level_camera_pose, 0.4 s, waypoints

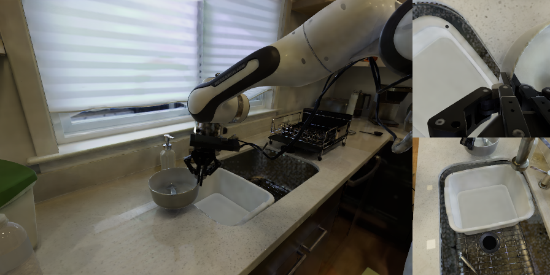R -16 379 598, -13 98 -16, -99 -14 -9, 6. Camera 473, 1 34 94, 100 -2 0
R496595399487598484401486491006

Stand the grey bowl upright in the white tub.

R519599421485598486401485499000
